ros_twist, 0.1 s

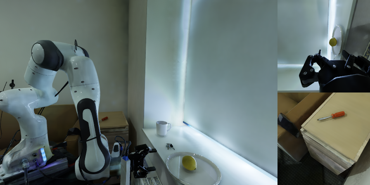R 309 -551 166, 79 -61 -4, -3 3 -100, 88. Camera -214 -848 562, 79 60 -13, 61 -79 0

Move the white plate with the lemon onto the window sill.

twist: {linear: {x: -0.002, y: -0.003, z: -0.002}, angular: {x: 0.00, y: 0.00, z: 0.00}}
gripper: {position: 0.089}
